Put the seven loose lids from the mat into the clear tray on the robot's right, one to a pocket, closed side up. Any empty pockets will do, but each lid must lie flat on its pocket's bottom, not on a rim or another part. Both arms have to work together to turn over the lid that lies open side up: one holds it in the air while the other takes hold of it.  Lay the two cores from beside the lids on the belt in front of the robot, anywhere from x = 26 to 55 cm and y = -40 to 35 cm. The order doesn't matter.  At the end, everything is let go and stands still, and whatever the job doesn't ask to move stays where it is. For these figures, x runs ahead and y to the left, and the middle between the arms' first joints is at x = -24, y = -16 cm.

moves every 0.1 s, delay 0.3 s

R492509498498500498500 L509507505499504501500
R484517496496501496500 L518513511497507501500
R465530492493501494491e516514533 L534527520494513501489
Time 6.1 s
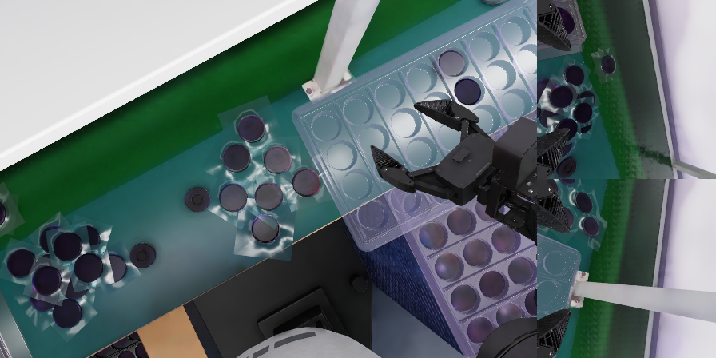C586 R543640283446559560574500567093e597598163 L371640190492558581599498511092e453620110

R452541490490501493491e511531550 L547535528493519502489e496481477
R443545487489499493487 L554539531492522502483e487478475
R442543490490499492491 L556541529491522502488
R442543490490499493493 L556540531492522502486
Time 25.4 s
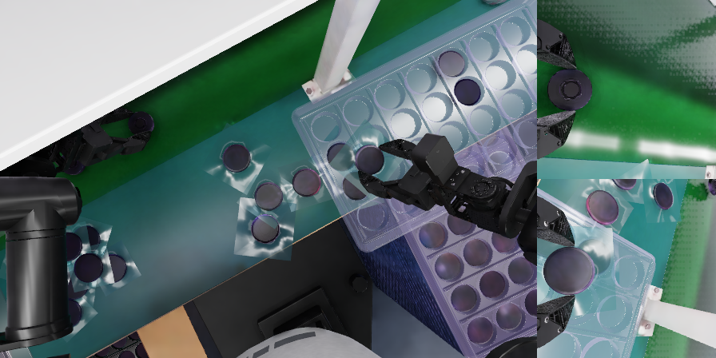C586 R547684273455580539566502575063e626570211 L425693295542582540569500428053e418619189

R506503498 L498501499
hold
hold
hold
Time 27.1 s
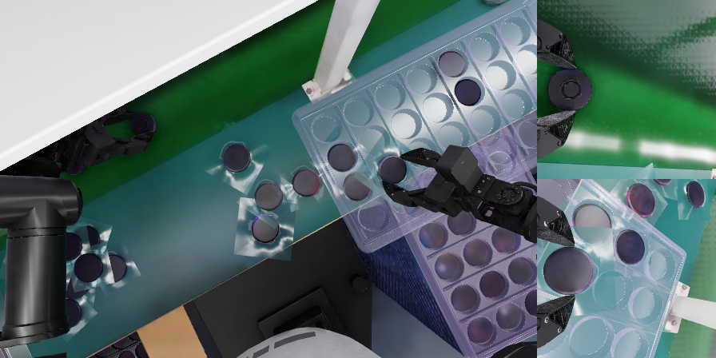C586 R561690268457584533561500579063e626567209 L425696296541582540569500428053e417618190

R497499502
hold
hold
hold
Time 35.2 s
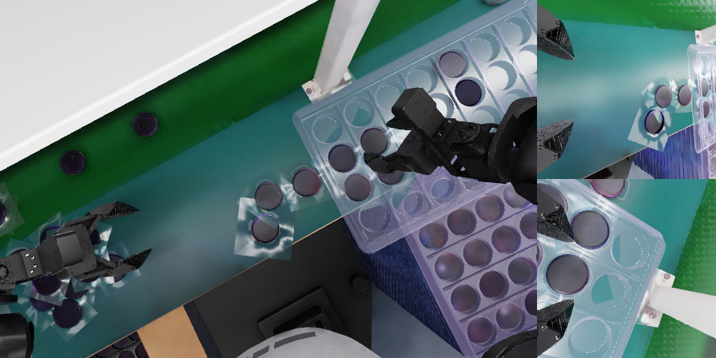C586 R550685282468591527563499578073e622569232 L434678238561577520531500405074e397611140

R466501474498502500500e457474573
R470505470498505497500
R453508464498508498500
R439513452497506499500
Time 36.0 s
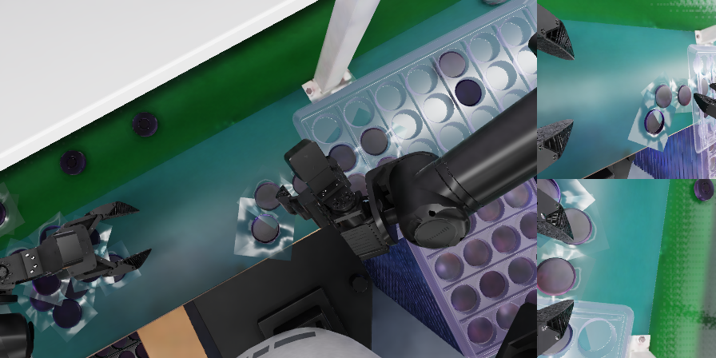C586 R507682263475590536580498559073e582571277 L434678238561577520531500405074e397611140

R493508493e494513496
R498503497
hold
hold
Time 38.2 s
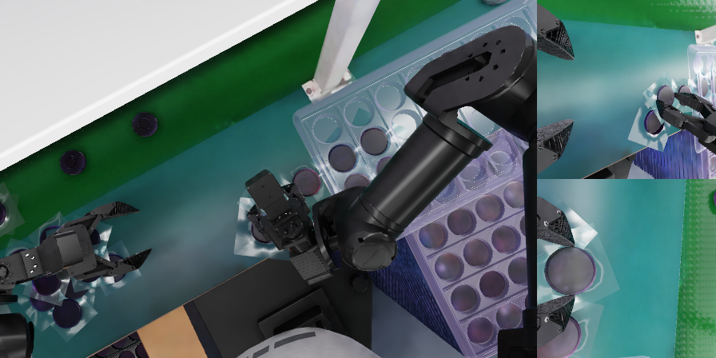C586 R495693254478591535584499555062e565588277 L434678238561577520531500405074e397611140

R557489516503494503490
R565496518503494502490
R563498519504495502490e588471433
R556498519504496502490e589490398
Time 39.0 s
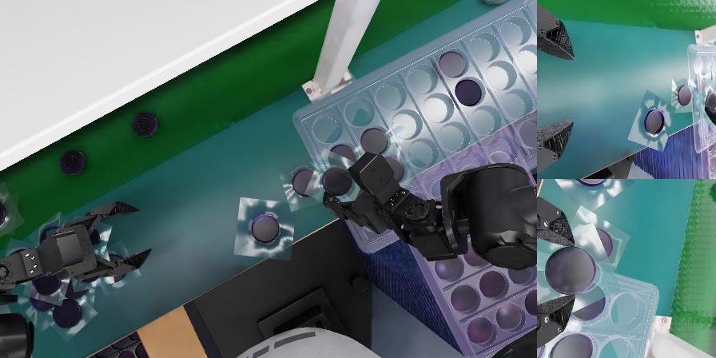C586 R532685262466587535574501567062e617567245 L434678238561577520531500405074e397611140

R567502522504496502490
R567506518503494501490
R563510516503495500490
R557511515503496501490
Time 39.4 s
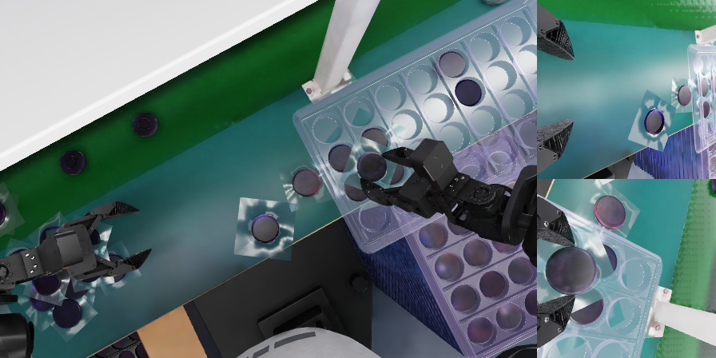C586 R552684270458583537568502574062e626565215 L434678238561577520531500405074e397611140

R540509509502497501490
R527508506501498499490e500508494
R510503502e500506495
R504501503
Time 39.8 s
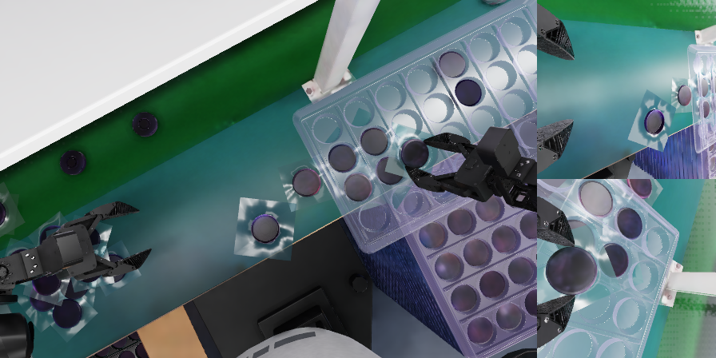C586 R574687276452580536561501579062e627562209 L434678238561577520531500405074e397611140

R500500500
hold
hold
hold
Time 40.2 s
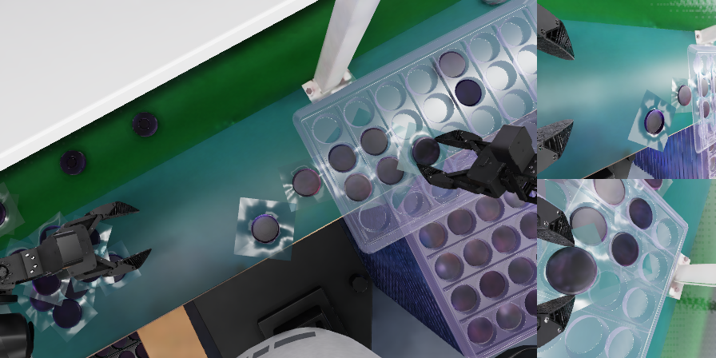C586 R579688277452580536560500580062e627564208 L434678238561577520531500405074e397611140

hold
R501504499
R502509499
R503508499
R503504499499500499490
R502503499496500494490
R501503500493500490490
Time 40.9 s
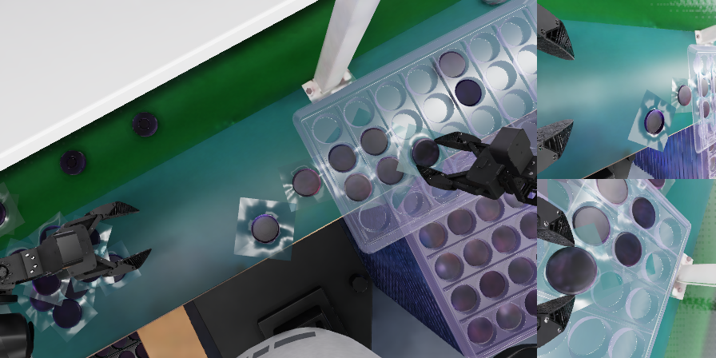C586 R579690276452580536560500580062e627565208 L434678238561577520531500405074e397611140

R499502500492499489490
R499502500493499490490
R499501500496500495490
hold
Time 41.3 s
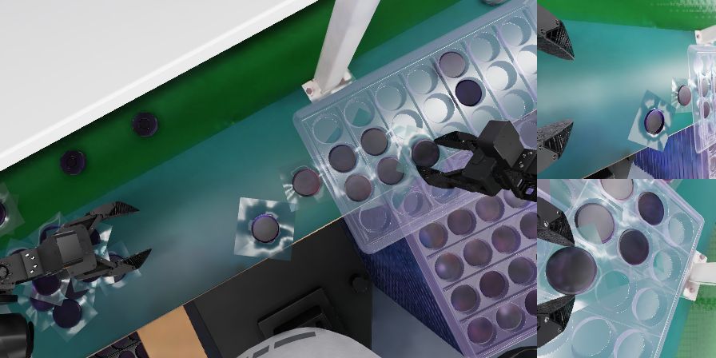C586 R580691276460587530561500580062e627563212 L434678238561577520531500405074e397611140

hold
hold
hold
R500500500500500500514
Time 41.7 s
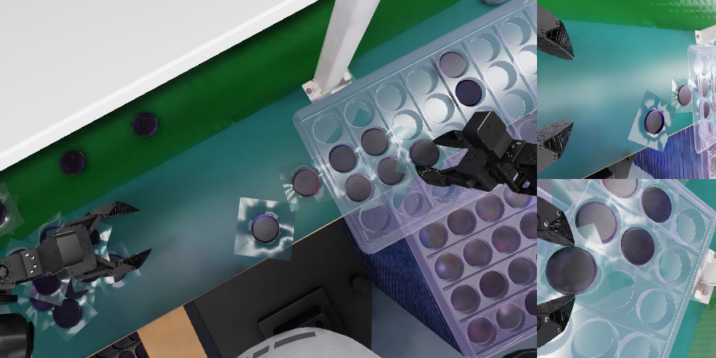C586 R580692276466590526561500580062e627562215 L434678238561577520531500405074e397611140

R500500500500500500513
R500490500500500500509
R500480501
R482476498501493500500
R465477493501485500500
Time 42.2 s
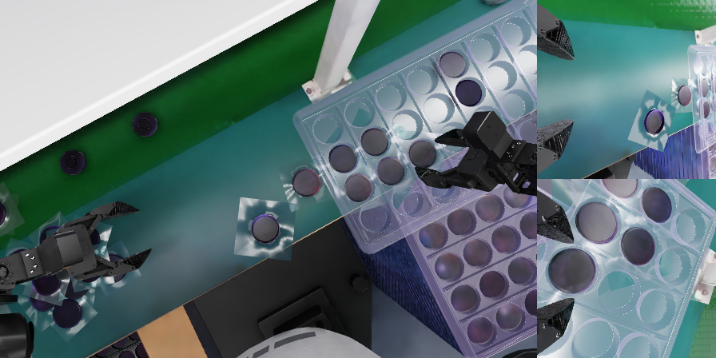C586 R580691276466591526560500580072e627562215 L434678238561577520531500405074e397611140

R445482488500479501500
R437488486500476500500
R430493484500475501500
R430497484500475501500
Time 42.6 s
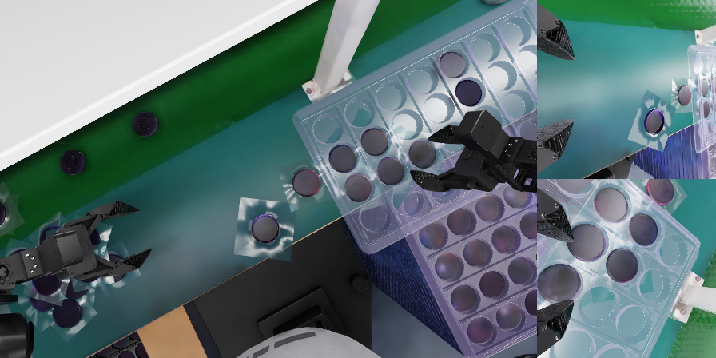C586 R571683274463591521549500587073e626558215 L434678238561577520531500405074e397611140

R431502485500475501500
R431505486501474501500
R439514486501476500500
R446520487500479500500
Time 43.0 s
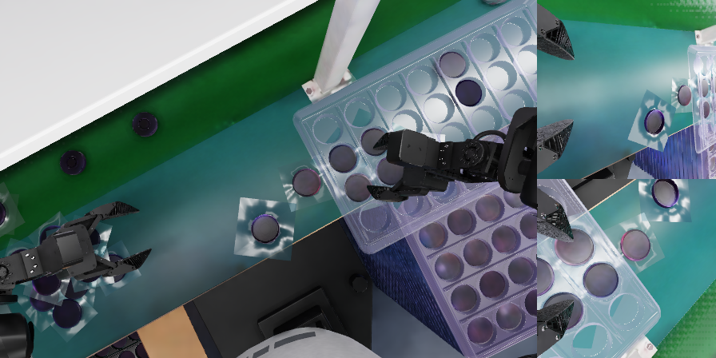C586 R547681268459591508520501598073e624561230 L434678238561577520531500405074e397611140

R466518491500486500500
R480513494500491500500
R494509497499496499500
R498503500
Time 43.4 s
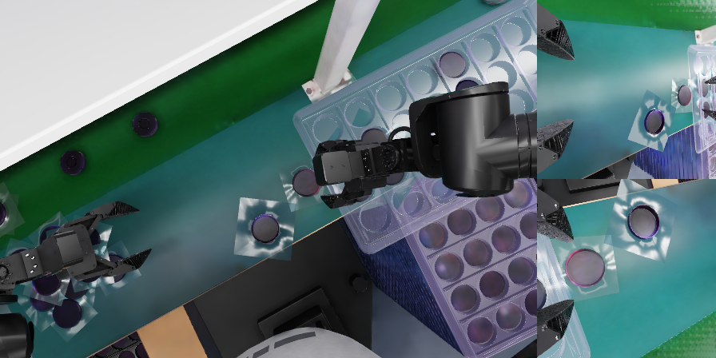C586 R519687262458590493483499599073e608568258 L434678238561577520531500405074e397611140

hold
hold
hold
R500511499
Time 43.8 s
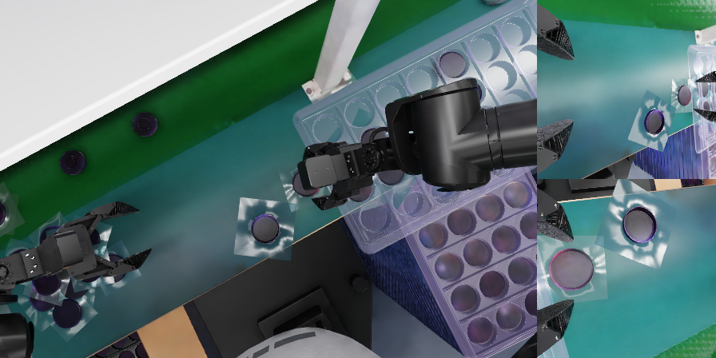C586 R516689262459591491478500597073e603570264 L434678238561577520531500405074e397611140

R500521498
R503521497
R503516498
R501508499500500500478
R502502499500500500478
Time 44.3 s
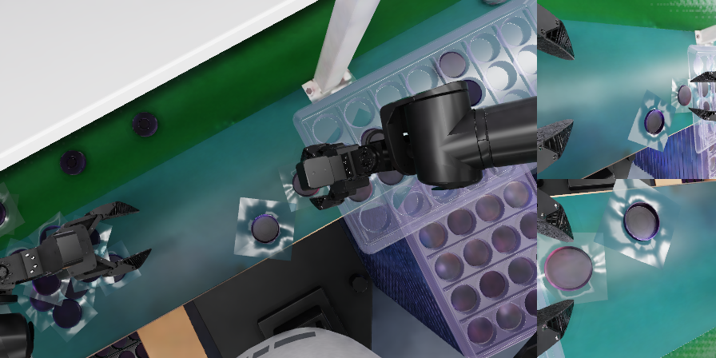C586 R515694261458590491478500597073e600571266 L434678238561577520531500405074e397611140

R501500500500500500484
R501500500501500500491
R501500500501500500490
R501500500500500500490
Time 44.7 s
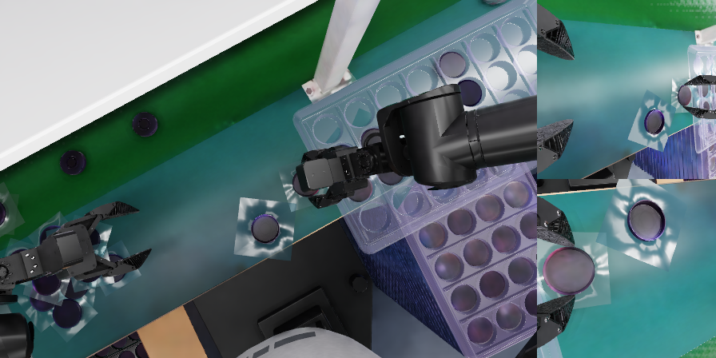C586 R515697261458590490478500597062e599573266 L434678238561577520531500405074e397611140

hold
hold
R500486501 L512500500500501500500
R500473500 L523501500500502500500
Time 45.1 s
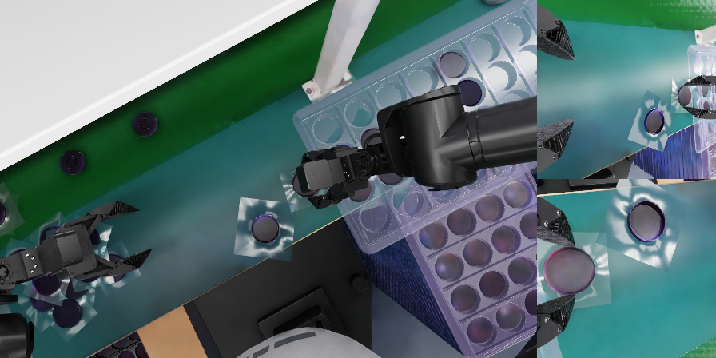C586 R515697261458590491478500597062e599572266 L434678238561577520531500405074e397611140

R512470510501504502490 L546502499501504499500
R527473521501508503490 L561503499501505499500
R545484529501517504490 L572502498500507498500
R550490533501524506490 L571502499500507499500
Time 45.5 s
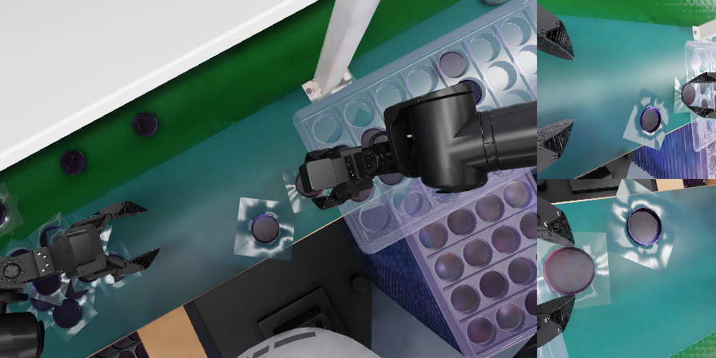C586 R517690261458590491478500598062e604570262 L441678238561577519530500405074e399613141

R558498534501527505490 L570505500500506499500
R558500533501527505490 L570509499500506499500e533524517
R560503532501527505490 L563515498500506499500e533521516
R559505533501527506490 L558520498500506498500
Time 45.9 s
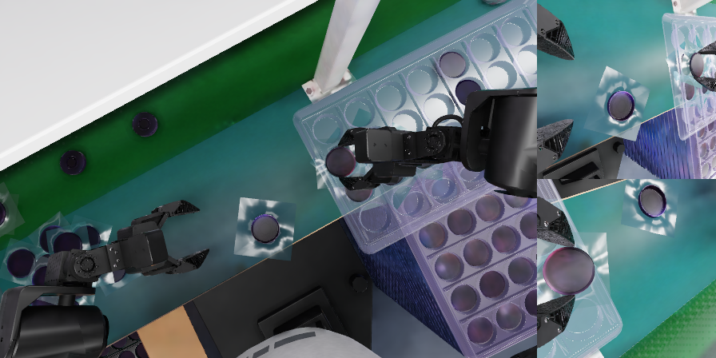C586 R535684273451587504504498600062e619565243 L467680237562577514523500403074e407620145

R555509530501525505490 L538519498499504500500
R551511528501523504490 L523512499
R534509519500516503490 L508506501
R522508512500510502490 L502503500
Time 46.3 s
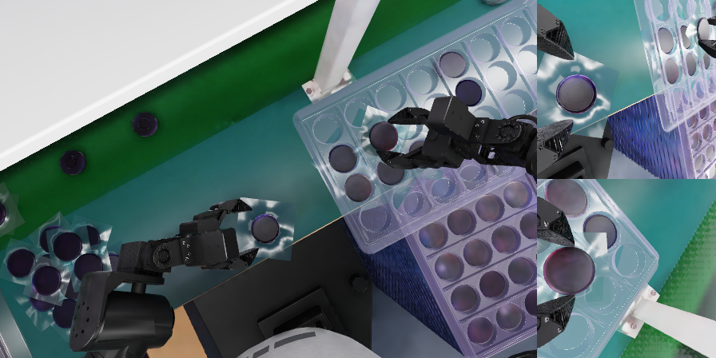C586 R558685286449582525542499591062e624563228 L491686237564576510515500401074e418628151

R507503507501504501490
R502502502
R498499501e500503497
R498499501
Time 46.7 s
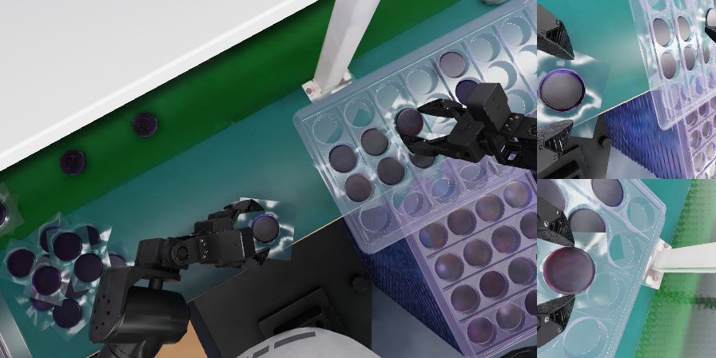C586 R571688293452580536560500580062e625564226 L495688237564577509514500401074e421629153

R498499501
hold
hold
hold
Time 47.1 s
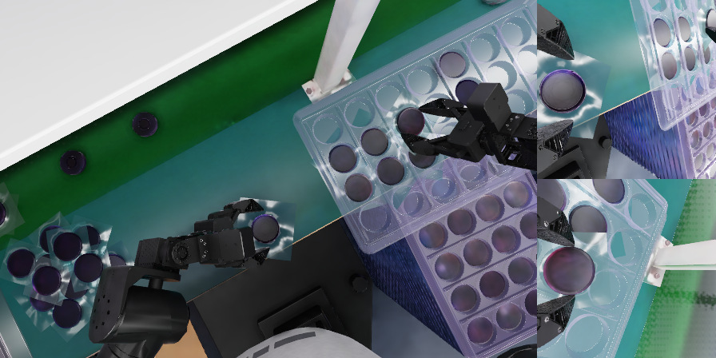C586 R571688293452580537560500580062e625565225 L495689237564577509514500401074e421629153

hold
R500504500 L499511498
R500507499 L498521496
R502506498 L498521495
R504504498499500499490 L499516496
R503503499495500494490 L500507498500500500477
R502503501493500490490 L502501498500501499477
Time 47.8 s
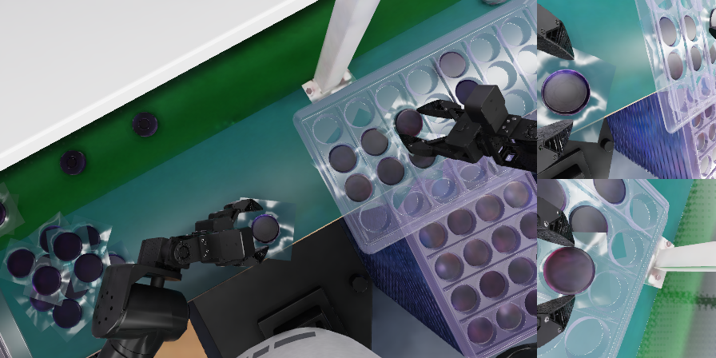C586 R571690293452580536560500580062e625565226 L494693237563577510514501401074e421629153

R498501502493499490490 L502499499500501499482
R498501501493500490490 L500500499500500500490
R498500502497500495490 L500500499500500500490
R497499502 L500500499500500500490
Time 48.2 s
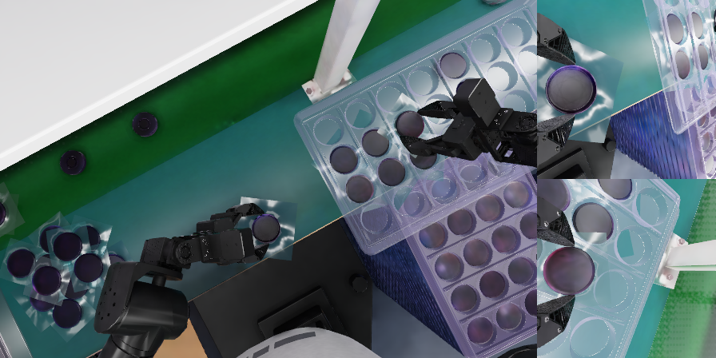C586 R572691292460587530560500580062e624565229 L494696236563577509514500401062e421629152

hold
hold
hold
R500500500500500500514 L500486500
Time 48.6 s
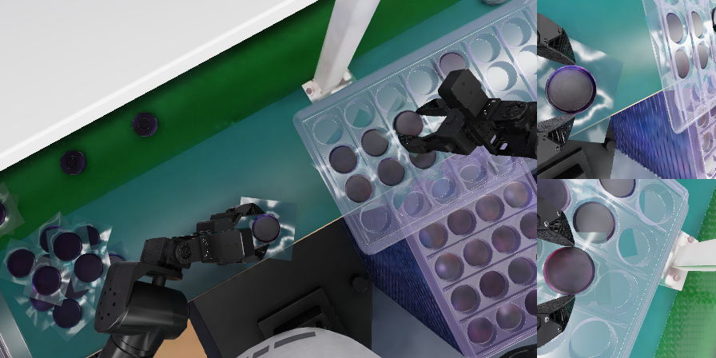C586 R571692292466590526560500580062e623564232 L494696236563577509514500401062e421629152

R500500500500500500512 L500472500
R500490500500500500509 L499462504496495491490
R501480500 L496460507492490483490
R495464501501499504500 L487461515488484476490
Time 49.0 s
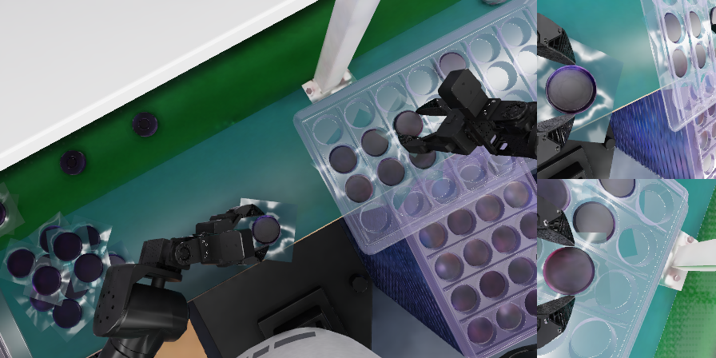C586 R571692292466590526560500580067e623564231 L494693235563577509514499401062e421629152

R490454500501498507500 L485459520485481471490
R475448496503496516500 L478463526484480470490
R459446493504493525500 L476465528484480469490
R451457487503492527500 L475467530483480469490
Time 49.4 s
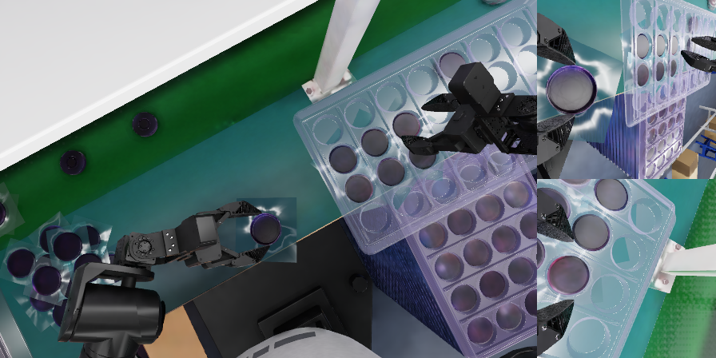C586 R569682291462589525559503581073e625562224 L493676238582557510526479406062e423629150

R445465486504493526500 L475467530484480469490
R441472482503493527500e499522496 L475467530484480469490
R439474482502492527500e497529506 L475467529483480468490
R438475483502492527500 L476466529484480468490
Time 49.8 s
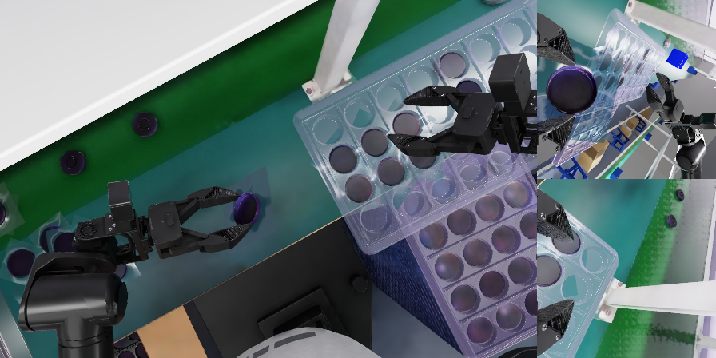C586 R553663289435572524548515586073e627561214 L486662247594525522532447421062e429632151

R436475483503491528500 L475466529484480468490e530504508
R437477481502491527500 L476469526485481470490e530502508
R436478481502491526500 L477474522486483473490
R434477483502491527500e467578494 L484480516491488481490
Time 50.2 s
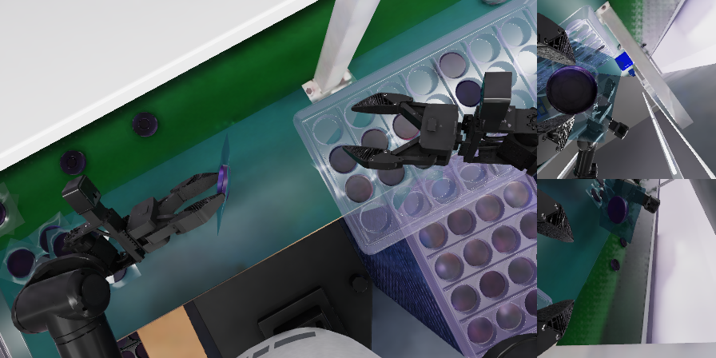C586 R524648281407533517526526593073e625574217 L476646260586487550516415450062e442635155

R430476485503491529500e451591481 L489492509494493489490
R432479490503494527500 L495496504497497494490
R437484492503495523500
R456492494502497512500 Le486499491
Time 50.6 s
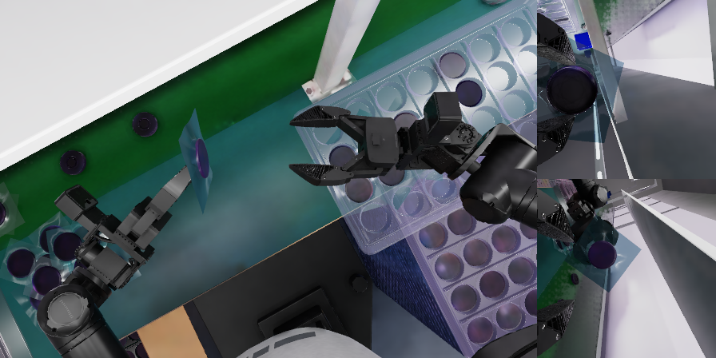C586 R498639273400495504502529596073e615596222 L469636269567472569495406466062e449635155

R471498498500499503500 Le483499489
R488500500 L502505498
R496499499
L499498501
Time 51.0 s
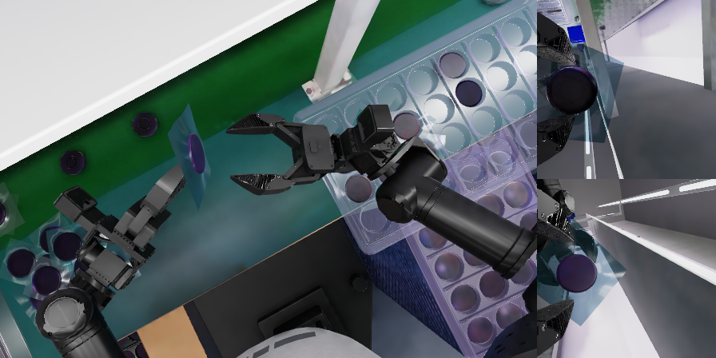C586 R478634270405470497490524596073e596619219 L468634270564470571492406467062e448635154

hold
hold
hold
R491501500
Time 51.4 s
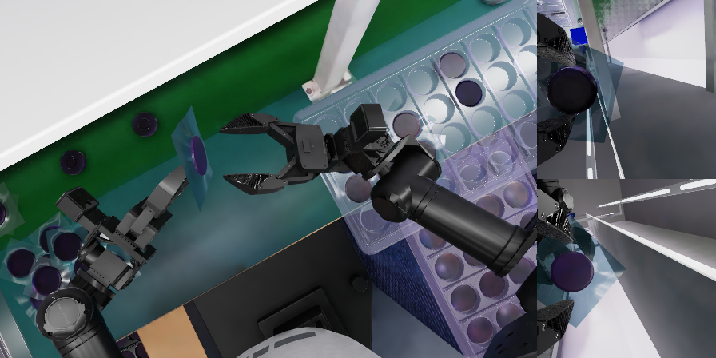C586 R475634270404471497490524596073e594620220 L468635269565471570492406468062e447635153

R483501500
R481501498
R483501498
R487502498
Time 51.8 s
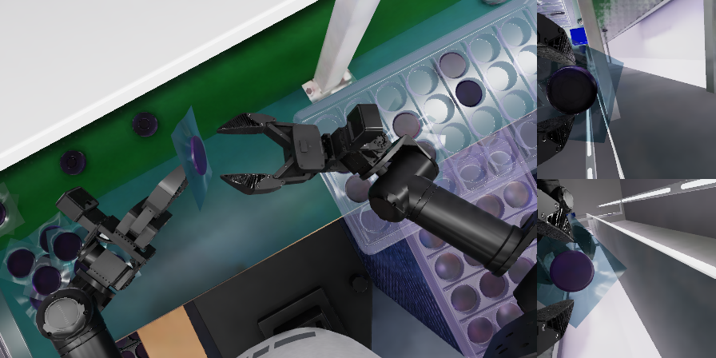C586 R473635270404471497490525596073e593621220 L468635269565471571492406468062e446635153

R491501499
R496501499500501500479
R499501500500501500479
R500500499500500500484
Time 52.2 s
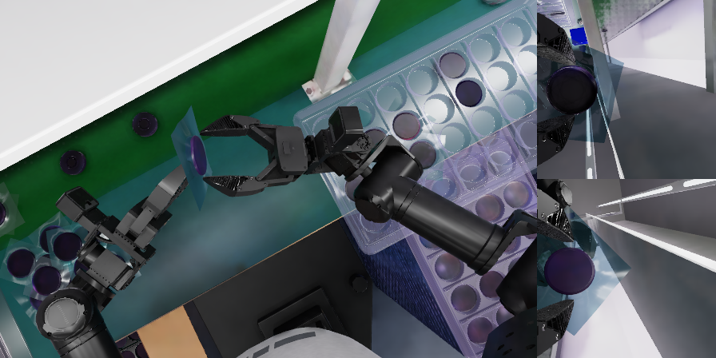C586 R467635269404471497490524596073e589623220 L468635269564471571492406468062e446635152

R500500499500500500491
R500500500500500500491
R500500500500500500490
L500500500500500500516
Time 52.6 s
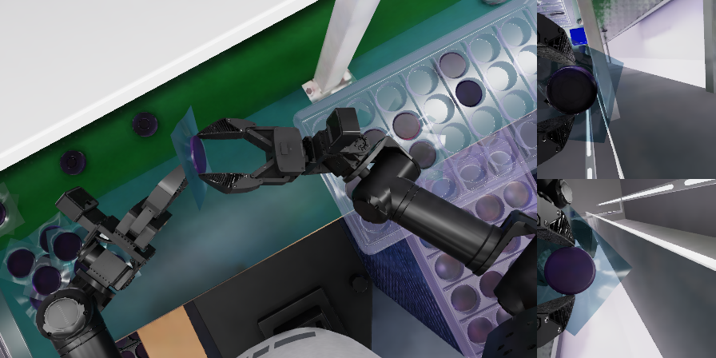C586 R466635269404471498490524597063e588624220 L468635269564471571492406468062e446635152

L500500500500500500516
R504500500 L494501499500500500515
R508499501 L489502498500500500508e477497492
R525499504 L476502494500500500508e466495489
R541500507500501498490 L470506489499501502506
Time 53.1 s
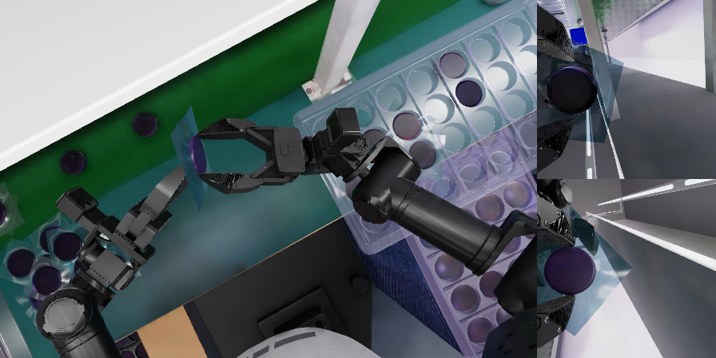C586 R466635269404471498490524597063e588624220 L468635269564471571492406468072e446635152

R555507510499504489490 L461501481500500501511
R563510509499507482490 L456496474500499501509
R566513507499507480490e556438494 L459496470499499501506
R566515505498507480490e545436494 L466493469e477488475
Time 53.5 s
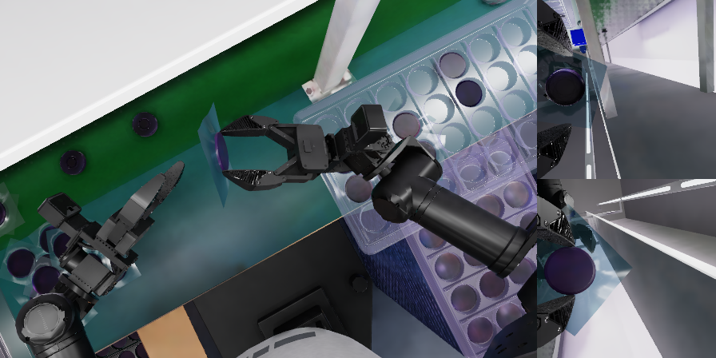C586 R475635270404471498491525596063e594620219 L460636267565471570492406468083e436633149

R566517507498507480490 L477495478e483490481
R565518506498507480490 L485498486
R565519506498507480490 L494498494
R566519506497507480490 L498499498
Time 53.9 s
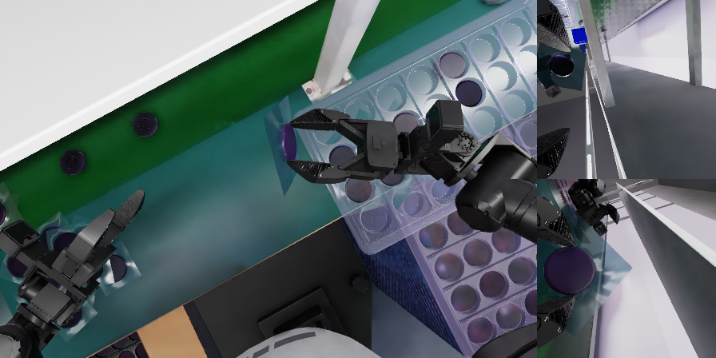C586 R505640275401501511511527596063e618593217 L443634254564471571492406468092e426629141

R567519508498508479490e508465467
R567517509499508480490e505473464
R566515510499508481490
R565515510499508481490
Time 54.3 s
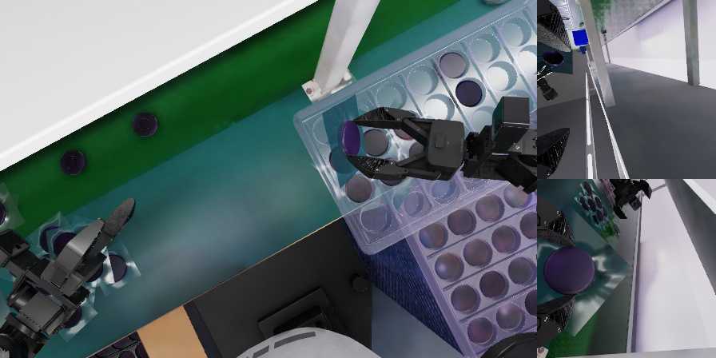C586 R532648277407530521528525593063e625571213 L441633252564471571492405468092e423628139

R565516510499508480490
R566517510499508480490 Le495497497
R564522510499508481490 Le495497497
R563527509498508481490e499496495
